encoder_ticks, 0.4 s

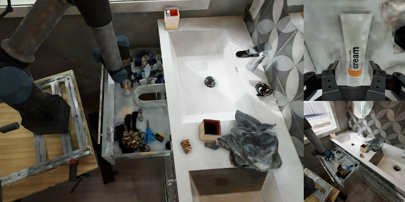R joints -152 -33 121 -167 -109 -58, 350 249 -227, 0 -37 -93, 100 -3 1, 47. Camera 453 -383 794, 4 45 -89, 100 -7 0
322,1676,3422,146,805,1386,47

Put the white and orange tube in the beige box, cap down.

428,1715,3249,431,726,1539,47
